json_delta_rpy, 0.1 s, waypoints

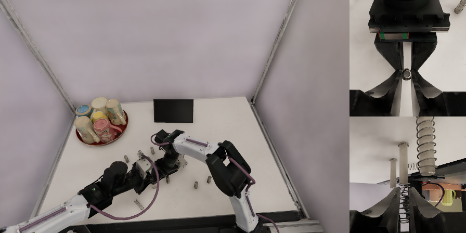R 225 48 71, -29 40 -87, -82 -58 0, 14. L 217 59 113, 49 -70 -51, -82 -57 0, 15. Camera -105 -46 859, 66 -1 -75, -5 -100 -3

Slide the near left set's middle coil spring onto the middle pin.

{"right": {"position": {"x": 0.5, "y": -0.5, "z": -2.9}, "rotation": {"roll": -0.2, "pitch": 0.1, "yaw": 0.0}, "grip": 0.00}, "left": {"position": {"x": 0.0, "y": 0.0, "z": -2.8}, "rotation": {"roll": 0.1, "pitch": 0.3, "yaw": 0.1}, "grip": 0.14}}
